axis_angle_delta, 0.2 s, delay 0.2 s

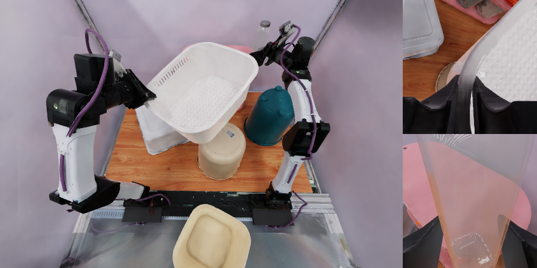R 582 -222 424, 73 68 5, 68 -73 -5, 60. L 273 199 460, 81 -25 -54, 12 -82 56, 13. Camera -112 11 859, 51 2 -86, 2 -100 -2

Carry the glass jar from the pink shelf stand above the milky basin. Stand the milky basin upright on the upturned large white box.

right position: -7.3 8.8 4.8; rotation: 0.02 -0.20 0.98 17.2; gripper: 1.9
left position: -1.2 10.7 -1.5; rotation: 0.00 -0.05 1.00 35.7; gripper: 0.0
